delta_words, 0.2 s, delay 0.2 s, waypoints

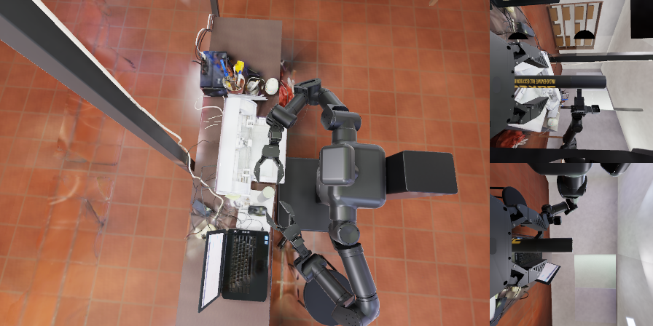R 105 1027 130, -10 1 -99, -99 1 10, 79. L 138 1133 31, -58 0 81, 81 0 58, 80. Camera 1367, 0 98 21, 100 0 0

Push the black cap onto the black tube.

R right 4 up 3 away 42 tipleft 1 open 1 L right 10 down 1 near 16 tipaway 0 close 1
